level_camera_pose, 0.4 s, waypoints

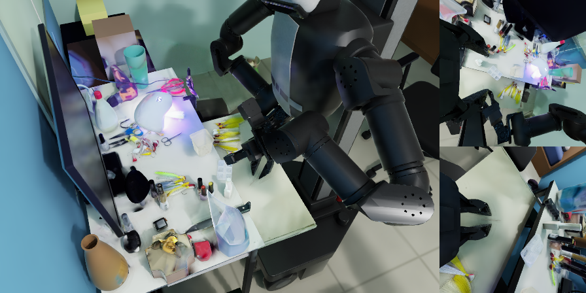R 148 1123 788, -38 74 -55, -82 -1 57, 23. L 58 863 696, -37 79 49, 80 0 60, 92. Camera 1047, 0 77 64, 100 0 0
R537781447462574445418499557023 L515716424463579549580500560092

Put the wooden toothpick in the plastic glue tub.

R537784447462575445418500557019
